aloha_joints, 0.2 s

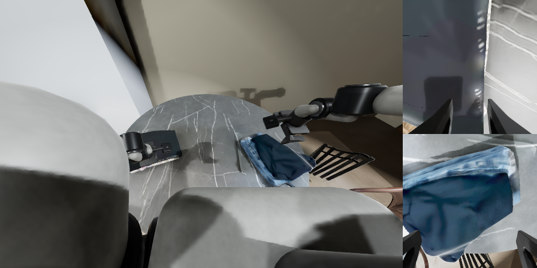R joints -93 82 -97 -122 7 25 -49, 403 -275 271, 25 1 -97, 97 6 25, 89. L joints -62 77 -91 -120 20 45 -10, 374 313 121, 31 12 -94, -88 -32 -34, 31. Torso joints 665. Base. Camera 63 61 620, 69 0 -72, 0 -100 0
[-1.080, 1.350, -1.596, -2.102, 0.349, 0.786, -0.176, 0.35, -1.630, 1.426, -1.689, -2.132, 0.118, 0.440, -0.858, 0.99, 0.665, 0.000, 0.000, 0.000]

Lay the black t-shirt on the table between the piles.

[-1.051, 1.329, -1.590, -2.076, 0.349, 0.777, -0.157, 0.34, -1.630, 1.426, -1.689, -2.132, 0.118, 0.440, -0.858, 0.99, 0.665, 0.000, 0.000, 0.000]
